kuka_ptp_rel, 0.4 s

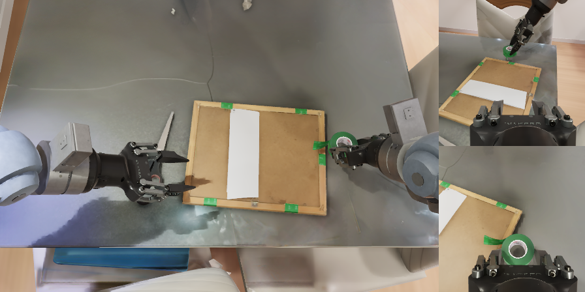R joints 47 57 -103 95 115 -22 13, 583 -69 53, 41 32 -86, 63 -78 0, 54. L joints 134 -6 -82 -123 -61 15 25, 396 183 130, 45 -68 -58, -83 -56 0, 49. Camera 133 52 867, 41 12 -91, 34 -94 3

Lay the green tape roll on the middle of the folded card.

R: PTP_REL {A1 -1.01, A2 4.28, A3 2.54, A4 2.01, A5 4.73, A6 1.13, A7 6.38}
R: GRIP(12.2)
L: GRIP(49.8)
